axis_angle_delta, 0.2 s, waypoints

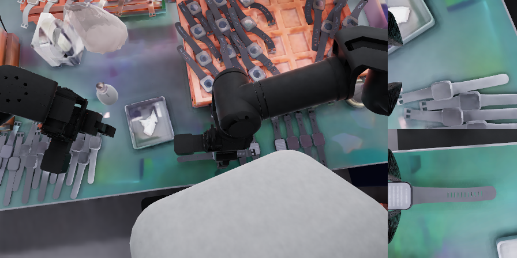R 264 -65 74, 0 1 -100, 100 -7 0, 38. L 374 276 135, 7 0 -100, 39 92 3, 46. Camera 150 30 886, 25 -3 -97, -14 -99 0

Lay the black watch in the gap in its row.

right position: 0.0 -1.7 0.0; rotation: -0.08 0.00 1.00 5.5; gripper: 2.0
left position: 0.0 0.0 0.0
